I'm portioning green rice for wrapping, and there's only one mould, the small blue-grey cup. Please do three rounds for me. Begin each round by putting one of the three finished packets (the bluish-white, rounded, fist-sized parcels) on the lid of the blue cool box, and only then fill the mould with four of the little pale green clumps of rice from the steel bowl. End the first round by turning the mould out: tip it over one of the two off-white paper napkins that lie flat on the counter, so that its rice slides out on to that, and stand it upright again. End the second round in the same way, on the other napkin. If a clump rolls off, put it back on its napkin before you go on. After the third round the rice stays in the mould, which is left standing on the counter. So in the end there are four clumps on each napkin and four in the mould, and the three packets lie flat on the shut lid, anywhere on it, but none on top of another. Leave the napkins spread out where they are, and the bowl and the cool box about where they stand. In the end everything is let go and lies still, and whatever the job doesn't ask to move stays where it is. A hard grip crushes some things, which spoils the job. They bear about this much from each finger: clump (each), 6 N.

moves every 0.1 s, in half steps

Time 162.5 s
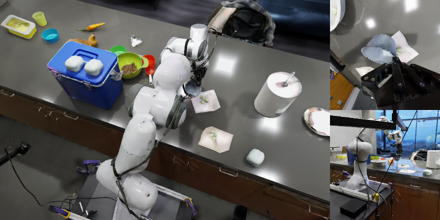C559 R546753443510597477565511575006e490662352

R442532314433550475495
R437528317437546477495
R436526323439544478495
R449522356446538481495
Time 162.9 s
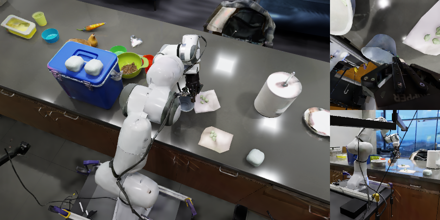C559 R536758415508580441587524544006e485662354

R460522386452532484495
R473534418469518491495
R482552438481508495495
R487570457490500498495
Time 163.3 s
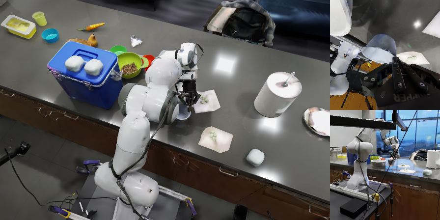C559 R531761403503570428593524528006e484663355

R491580468494496501495
R497578483498494502495
R499572492500494502495
R501552496499492504495
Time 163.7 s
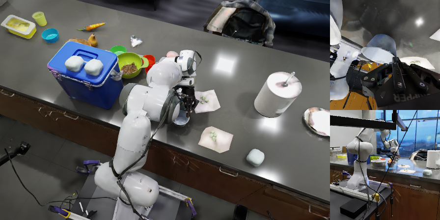C559 R530769400503568427593524526006e484664356

R500536498499492504495
R500524500501492504495
R502520500502492502495
R502520500502494502495
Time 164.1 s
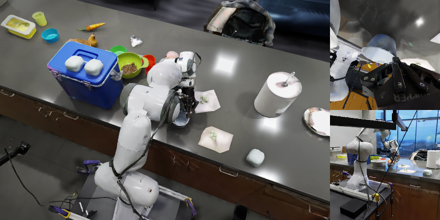C559 R530771400503568427593524527006e485665357

R502518500502494502495
R500516498499494504529
R500512498499494504529
R502508498499494504527
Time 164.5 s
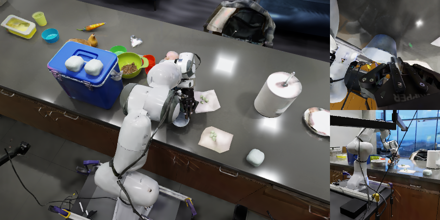C559 R530773400504568427593525528021e485665357

R504504499500496502518
R502500500500498500508
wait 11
R500484510
R499472520
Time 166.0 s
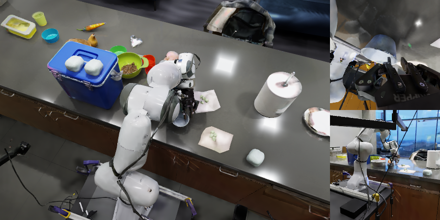C559 R531773400505569427592525529034e484665357

R499442532
R496416538
R503394531
R509384522
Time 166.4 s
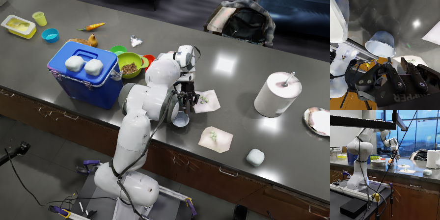C559 R531765405506569428592523530034e484665357

R520408501497484504540
R529436486499468506540
R548466457501442506540
R563486435503422509540
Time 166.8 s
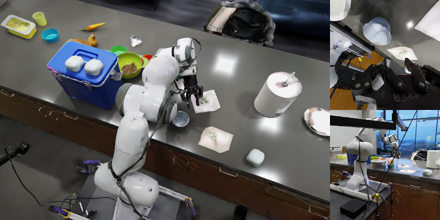C559 R538754406519570431585524548060e482659352

R576496411507406509533
R580496394508398512524
R580494382510394512514
R580492373510392514505
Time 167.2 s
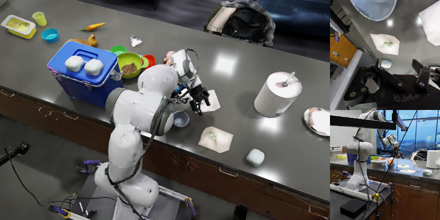C559 R555754398549573452548523585088e478647335

R576492371510392514500
R572494374510392514500
R562494385510400514500
R555494398508406512500
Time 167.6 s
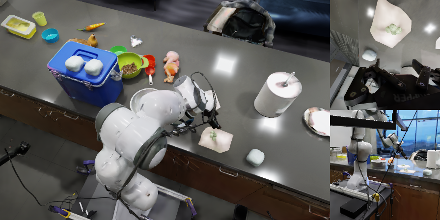C559 R570754382562578488494520598088e475638312

R560494405505424517500
R565494411501440520500
R555492436500462514500
R553494450499472516500
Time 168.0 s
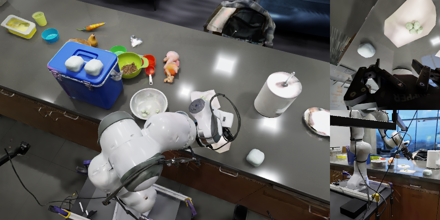C559 R579754370555583508463517591088e475637302

R552496456497476516500
R544498465498482514500
R551500460498482512500
R554504458498482514500
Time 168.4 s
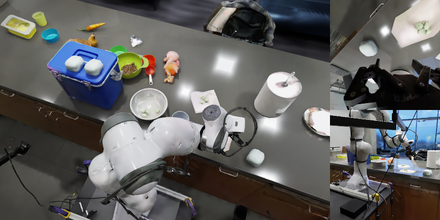C559 R585752364548587513451514586088e476637301

R551508460498482512500
R560506453496482513500
R569504453496478513500
R561500463496482512500
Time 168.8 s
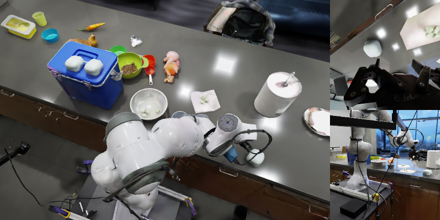C559 R592753357541590518442511581088e478638302

R570500455493478515500
R568500459495476517500
R579500450494466523500
R590500446493458529500
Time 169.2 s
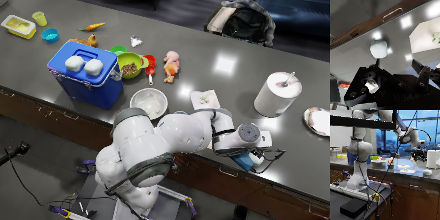C559 R599754349529593521430506571088e482639307

R594510447494464525500
R598520449495474517500
R576536468494484509500
R555546487497492508500
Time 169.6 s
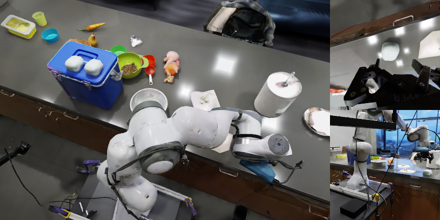C559 R609755340519596522421501561088e490643316

R534536504499496506500
R522520512
R518504513
R516494513
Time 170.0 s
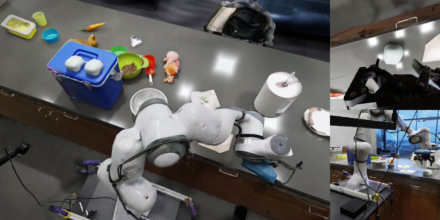C559 R611761339517596520420502560088e494646321

R514490511
R511492506
R508498503
R504502503
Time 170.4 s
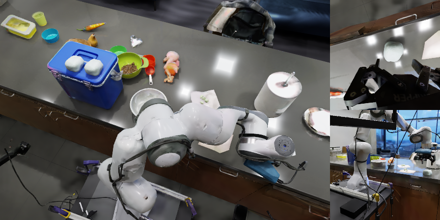C559 R613759341516596523420500560088e495646321

R500504502
R500504502
hold
hold
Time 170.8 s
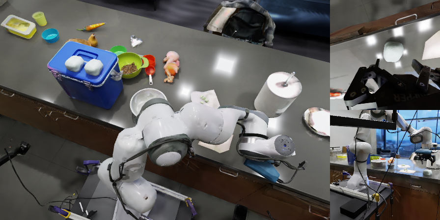C559 R613760341516596522420499560088e496647322

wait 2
R500510502500502498500
R501524504500506498500
R504550511498510498500
R508574513498516498500
